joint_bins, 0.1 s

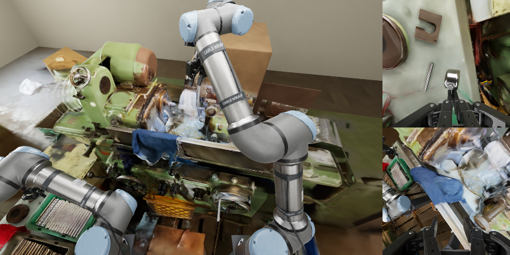R joints -61 -120 -25 -130 110 -12, 555 -48 673, -22 26 -94, 60 -72 -34, 50. L joints -18 -158 -49 -255 -92 -170, 297 831 67, -10 -18 -98, 88 -48 0, 6. Camera -111 -34 1114, 68 0 -74, 1 -100 1

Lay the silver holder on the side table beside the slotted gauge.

128 128 128 128 128 128 145 128 128 128 128 128 128 1
